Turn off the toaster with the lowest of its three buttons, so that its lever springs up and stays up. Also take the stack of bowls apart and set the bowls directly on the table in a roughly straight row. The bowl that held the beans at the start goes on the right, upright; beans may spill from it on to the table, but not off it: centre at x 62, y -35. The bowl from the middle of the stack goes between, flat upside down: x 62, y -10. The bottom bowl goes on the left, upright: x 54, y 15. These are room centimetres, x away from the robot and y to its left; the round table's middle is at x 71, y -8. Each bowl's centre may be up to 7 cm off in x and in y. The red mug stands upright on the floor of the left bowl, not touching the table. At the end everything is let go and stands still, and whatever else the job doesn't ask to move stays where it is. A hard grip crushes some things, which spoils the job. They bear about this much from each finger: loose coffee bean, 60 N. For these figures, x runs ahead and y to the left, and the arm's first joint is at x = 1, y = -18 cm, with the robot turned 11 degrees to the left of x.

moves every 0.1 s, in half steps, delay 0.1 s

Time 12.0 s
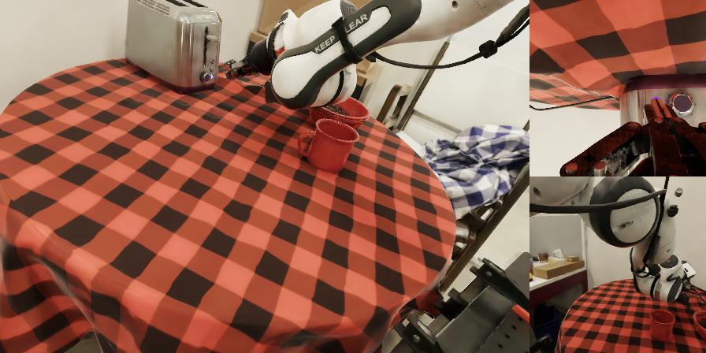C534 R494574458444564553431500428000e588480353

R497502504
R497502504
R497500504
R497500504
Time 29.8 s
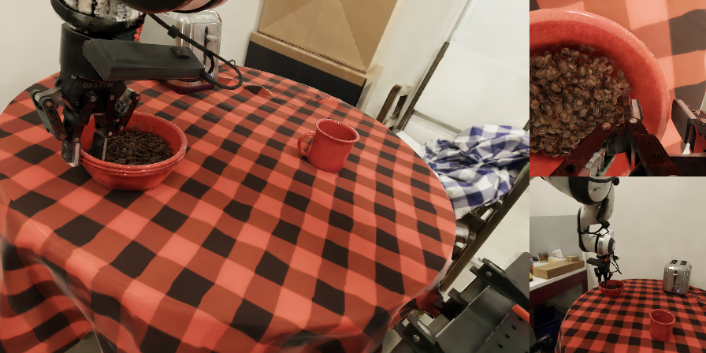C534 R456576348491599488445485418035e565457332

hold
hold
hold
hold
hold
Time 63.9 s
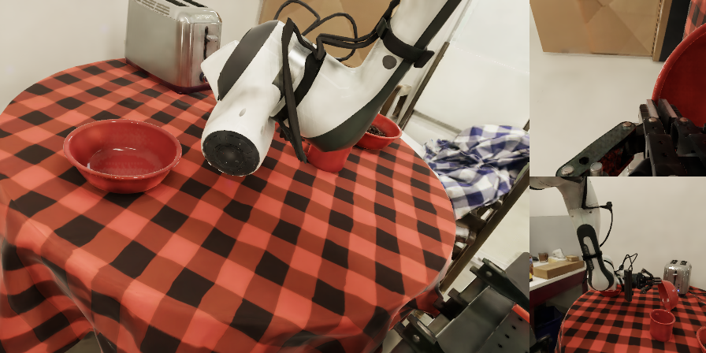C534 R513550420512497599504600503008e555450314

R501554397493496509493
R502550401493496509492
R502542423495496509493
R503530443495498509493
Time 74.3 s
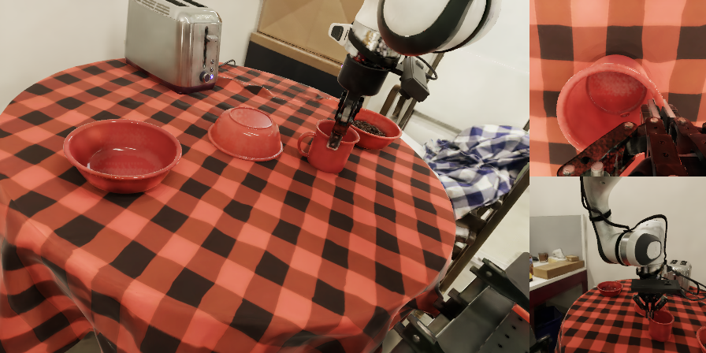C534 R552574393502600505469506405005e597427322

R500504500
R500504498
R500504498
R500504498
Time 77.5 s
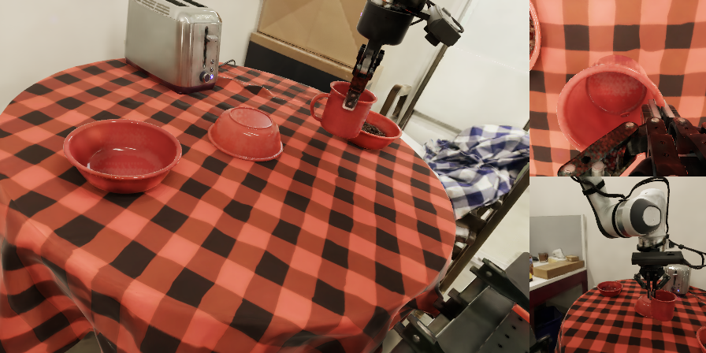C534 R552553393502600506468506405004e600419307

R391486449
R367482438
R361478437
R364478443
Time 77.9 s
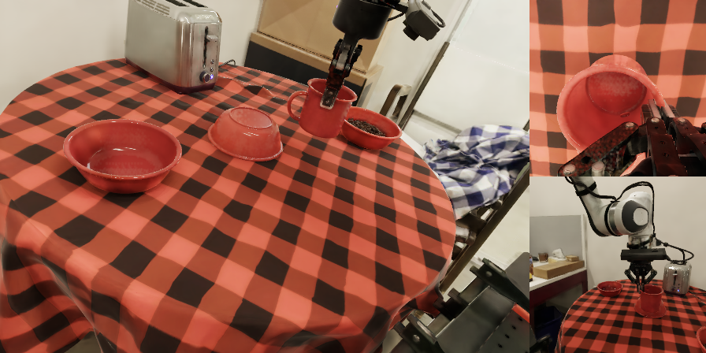C534 R537552385501600505470505405004e598419306

R366482448500506500496
R367486452
R365494454
R361500455
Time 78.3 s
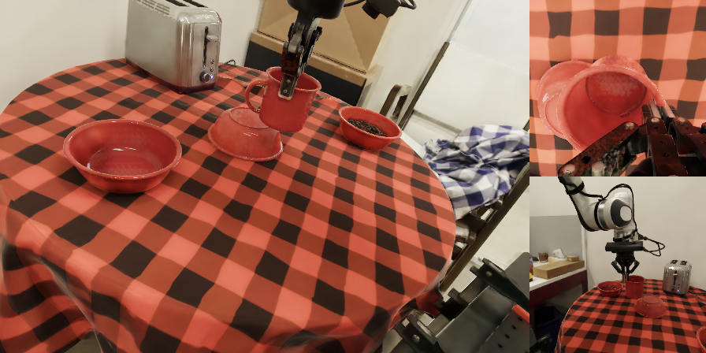C534 R518547374500600505470504405004e593419304

R359506455
R358510457500504498496
R356514458
R356518460
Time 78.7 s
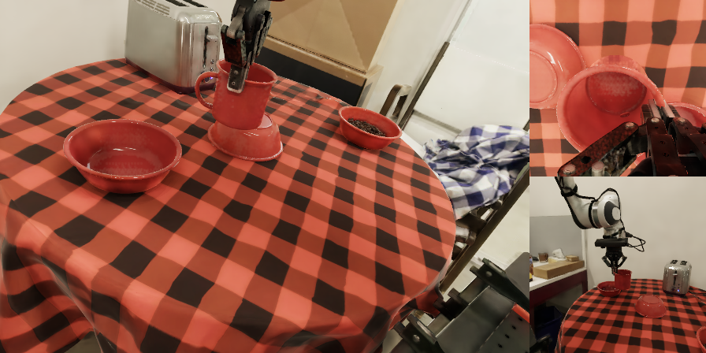C534 R499546363499600504470503405004e587422306

R354526460
R354532460500506498496
R362544463500506498496
R373554470502506498496
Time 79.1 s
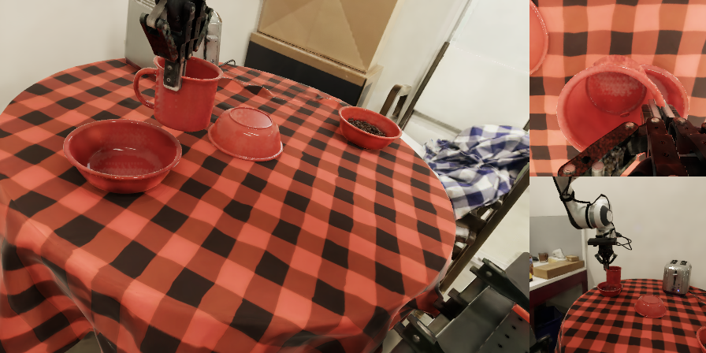C534 R479546353499600502470502404004e578427310

R403564486502506498496
R429570499504506498496
R457558513504506498496
R474542521506506497496
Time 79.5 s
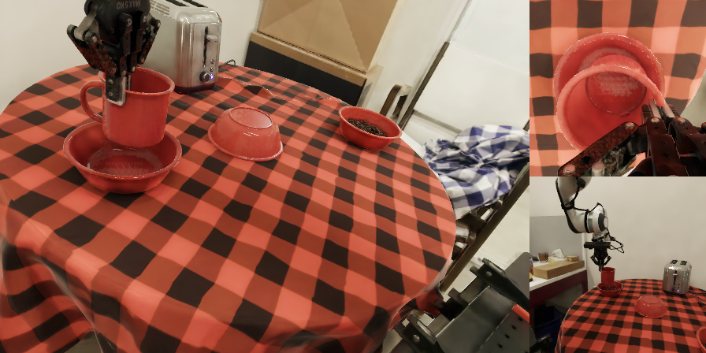C534 R467552347498600500471500404004e570434313

R483526524506506497496
R485518522508506497496
R488516520508506497496
R490518517508506497496
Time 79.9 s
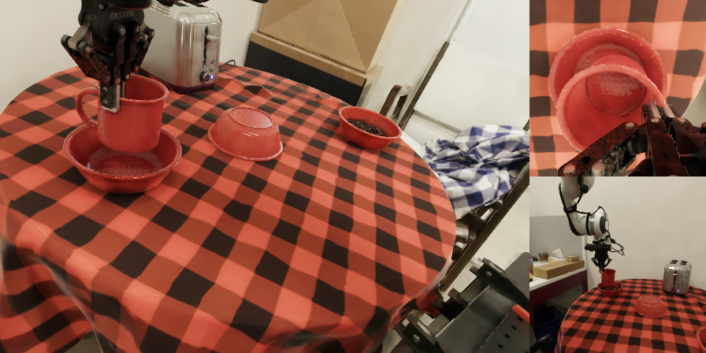C534 R465554348498600500470500405004e568436315

R491518511506504497496
R493514507
R495508505
hold
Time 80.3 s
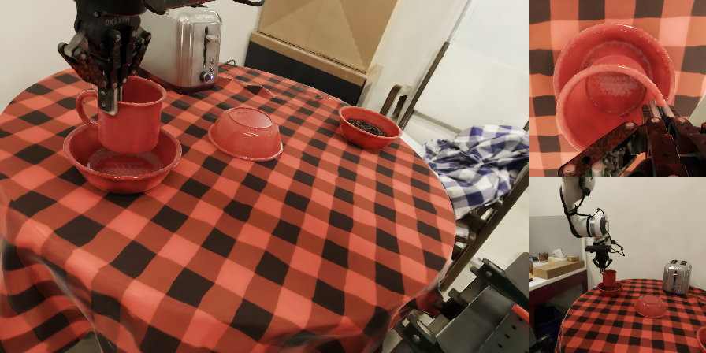C534 R464557350499600503468503405004e567438315

hold
R504496499
R504496498
R504498498
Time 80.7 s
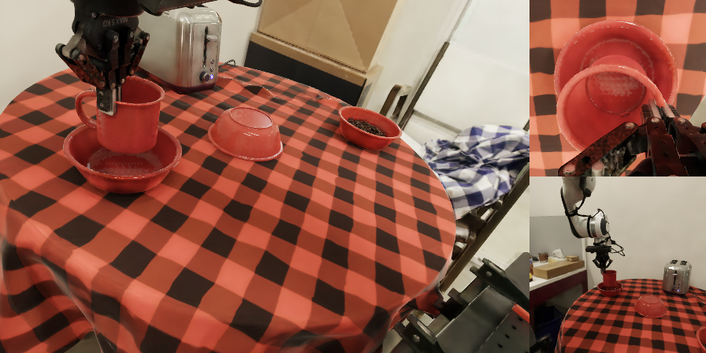C534 R463557350500600503468503405004e566438315

R504498498
R504498498
R504498498
R504498498
R504498498
R504498498
R504498498
R504498498
R504498498
R504498498
R504498498
R504498498
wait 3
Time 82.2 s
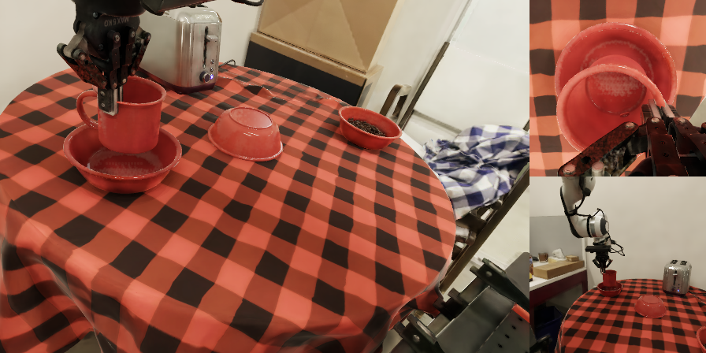C534 R464557350500600503468503405004e566438315

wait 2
R498524502
R499544504
R497544504
R491554509
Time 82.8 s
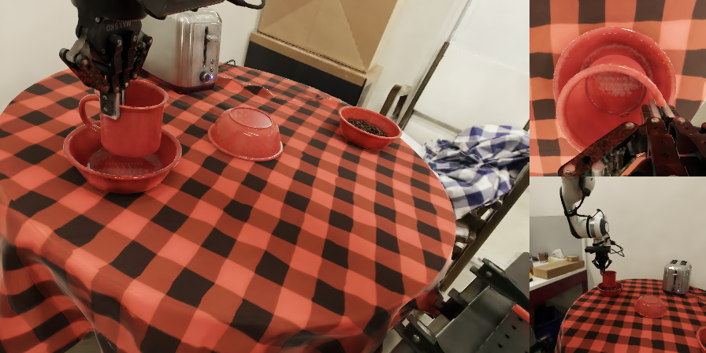C534 R465558349501600503468503405004e566438315

R487556510
R485554510
R485550510
R485544508
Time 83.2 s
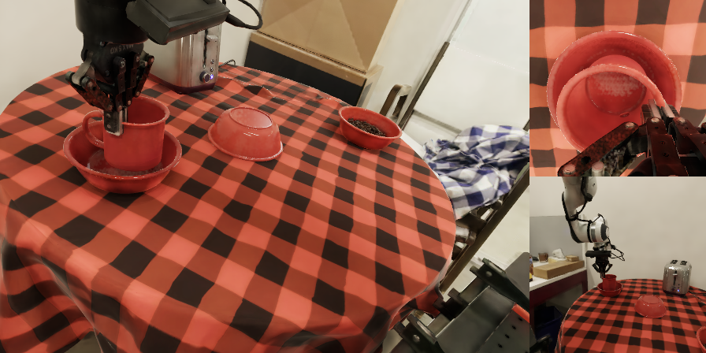C534 R466564349501600502469502405004e565440317

R483538508
R483534508
R483534508
R483534508
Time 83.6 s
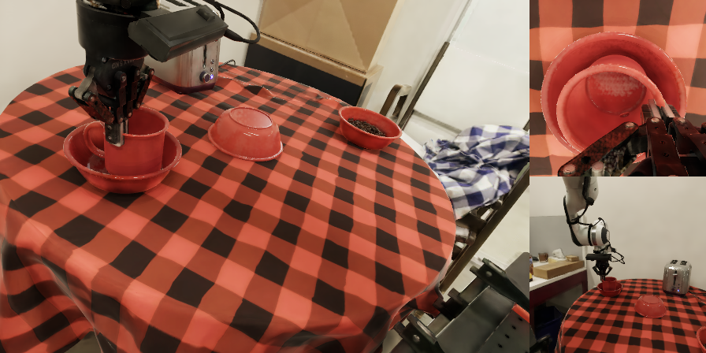C534 R466568350501600502469502405004e564442318

R483532508
R483526508
R483522508
R481518508
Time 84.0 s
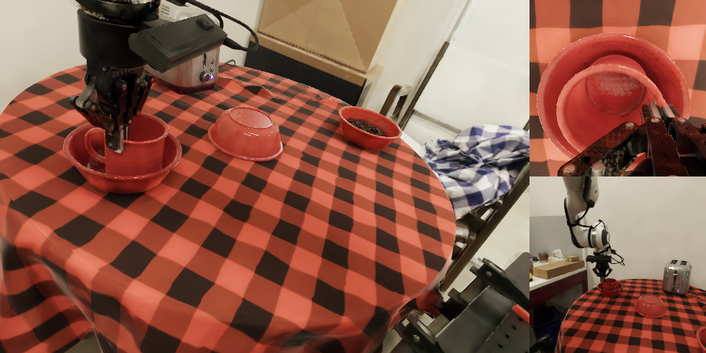C534 R466570349501600502469502405004e563443318

R481516508
R481516508
R483516508
R483514508
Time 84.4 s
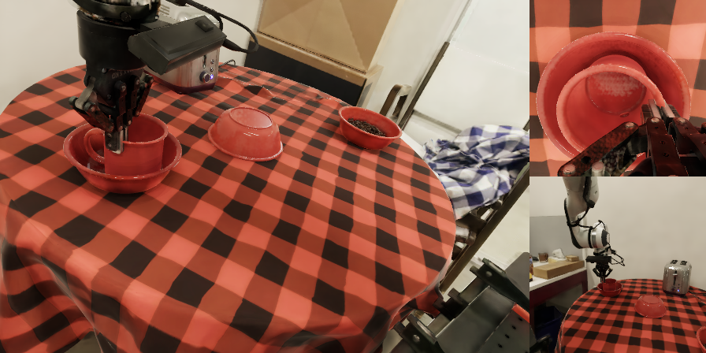C534 R466571350500600502469502405004e563444318

R487510506
R491504505
R495500505
hold
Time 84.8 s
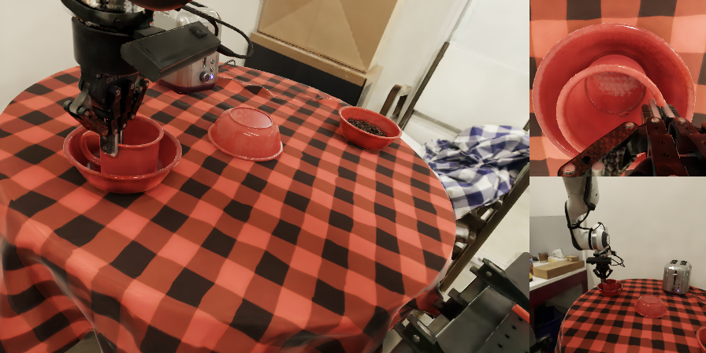C534 R464572350499600503468503405004e562445318

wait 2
R504500498
R504500498
R504500498
R504500498
R504500498
R504500498
R504500498
R504500498
R504500498
R504500498
R504500498
R504500498
R504500498500500500524
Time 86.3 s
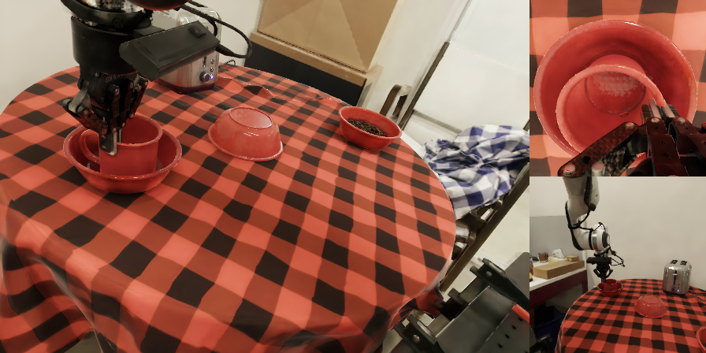C534 R463572351499600503468503405004e561445319

R504500498500500500524
R504500498500500500523
R502498500500500500513
hold
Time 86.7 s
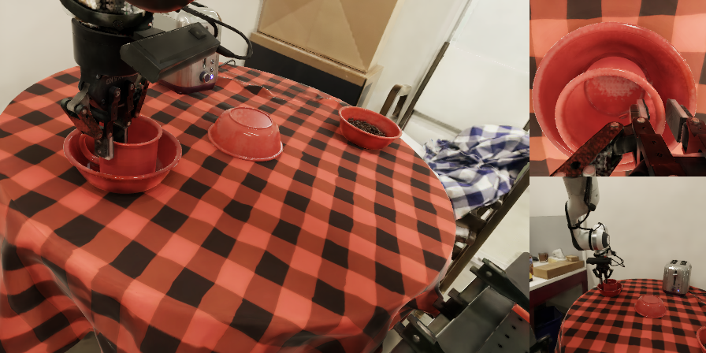C534 R464573350500600503468503405026e561445319

R500496500
R500496500
R500496500
R500496500
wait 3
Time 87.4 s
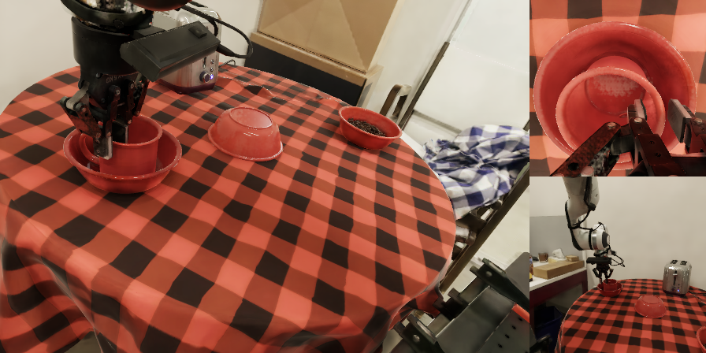C534 R464572351499600503468503405028e562445318

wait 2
R500466500
R500434500
R517394492500500500523
R536368479498500498523
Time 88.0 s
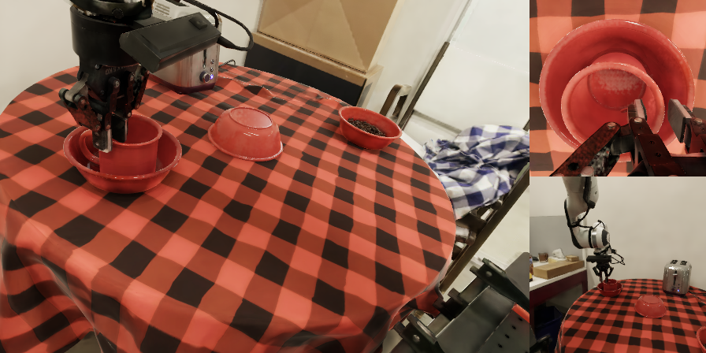C534 R463568351499600505468504405029e563443317

R566362463496500499530
R591366452494500499521
R580410460494498499512
R559450472
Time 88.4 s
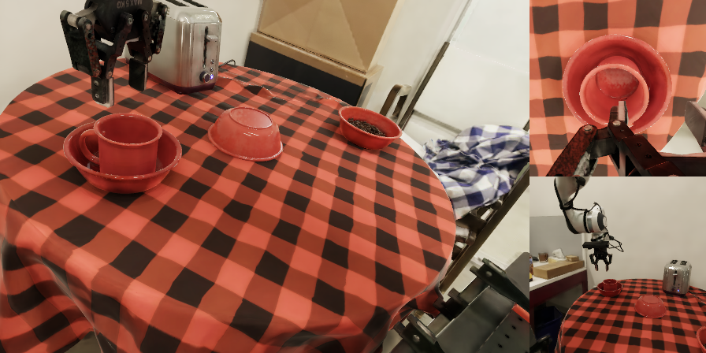C534 R469549348499600505467505406059e571432311

R532484482496496499500
R513502488494496501500
R499506494494496501500
R492502499
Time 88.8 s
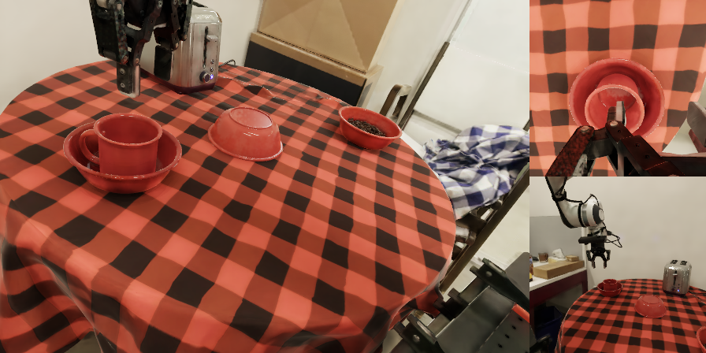C534 R476545345501600505467505406061e577426306

R488498503
R486496502
R486498502
R486498504
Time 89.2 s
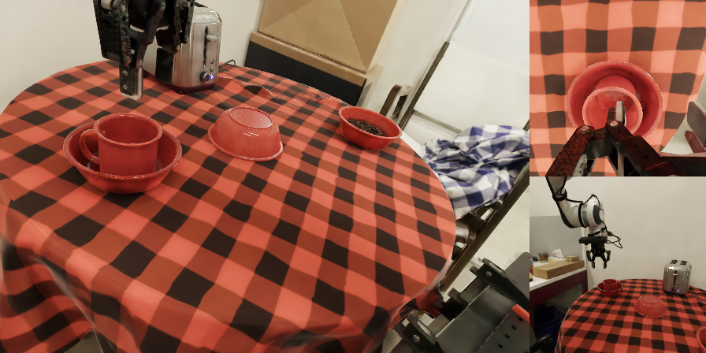C534 R476545345500600503468503405061e577426307

R488500503
R492502503
R494504503
R496504501
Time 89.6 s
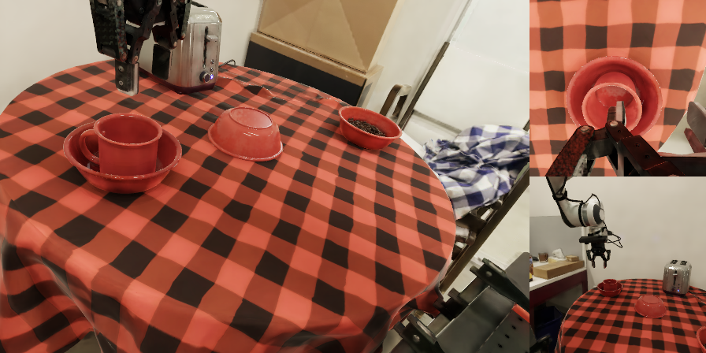C534 R475544345500600503468503405061e577426307

hold
hold
hold
hold
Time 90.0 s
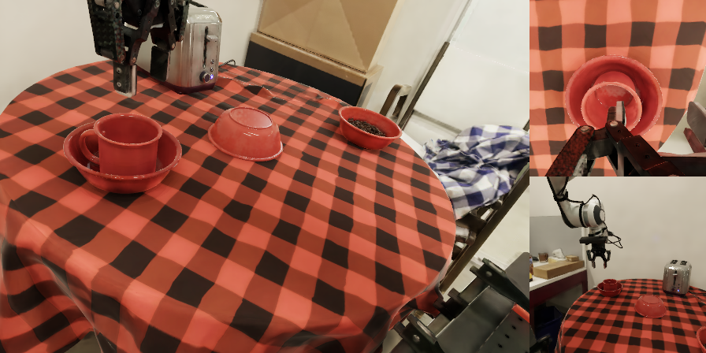C534 R475545345500600503468503405061e577427307

hold
hold
hold
hold
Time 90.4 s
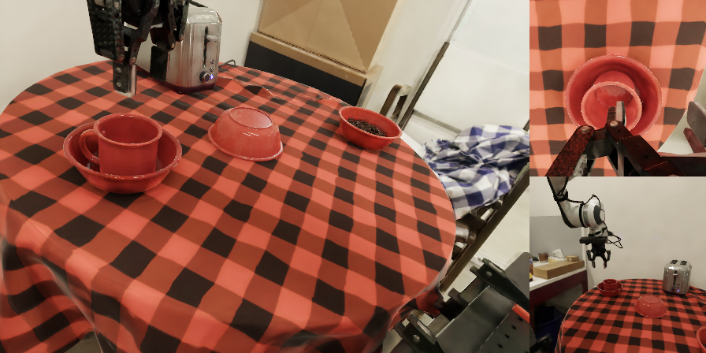C534 R475545345499600503468503405061e577427307

hold
hold
hold
hold
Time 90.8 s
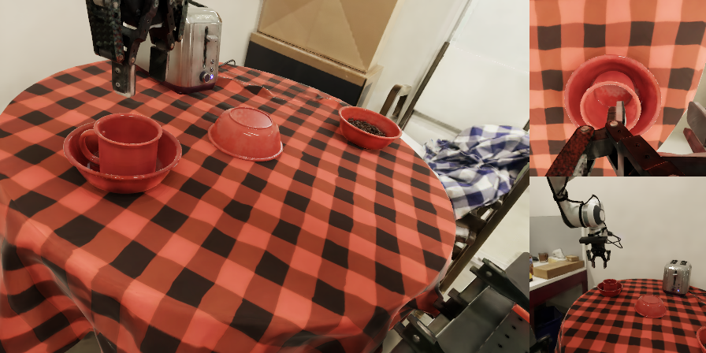C534 R475545345499600503468503405061e577427307

hold
hold
hold
hold
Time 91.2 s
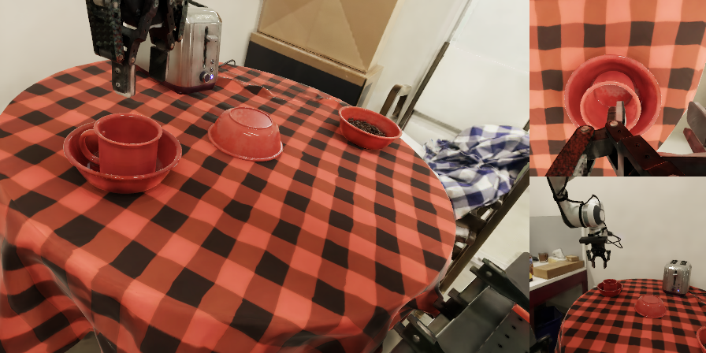C534 R475545345499600503468503405061e577427307

done
